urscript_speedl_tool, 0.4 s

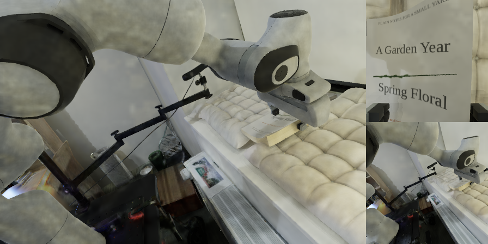R 178 352 503, -7 98 19, 36 20 -91, 78. Camera 445, -18 43 88, 92 39 0

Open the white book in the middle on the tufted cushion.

speedl(in_tool([-0.001, -0.018, -0.005, 0.00, 0.00, 0.00]), a=5)
rq_move(0)
